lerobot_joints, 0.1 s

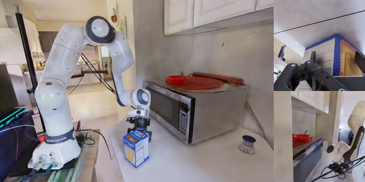R joints 22 27 -6 -136 -36 128 151, 367 4 33, -27 -60 -76, 96 -24 -15, 71. Camera 287 -615 537, 14 95 -27, 99 -15 -4
{"j1.pos": 22.4, "j2.pos": 27.4, "j3.pos": -5.5, "j4.pos": -136.2, "j5.pos": -36.4, "j6.pos": 128.0, "j7.pos": 151.3, "grip.pos": 81}

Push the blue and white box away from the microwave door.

{"j1.pos": 20.8, "j2.pos": 24.8, "j3.pos": -6.1, "j4.pos": -139.7, "j5.pos": -35.0, "j6.pos": 130.0, "j7.pos": 149.7, "grip.pos": 80}
